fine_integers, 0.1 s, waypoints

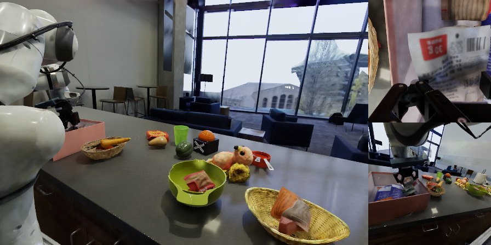R 463 466 87, 2 -27 -96, -8 96 -27, 67. Camera -127 -444 382, 89 39 -23, 41 -91 4
46253,46563,8704,-1340,30996,-4209,6677

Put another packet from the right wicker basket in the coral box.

46298,47124,8063,-1428,31059,-3950,6607
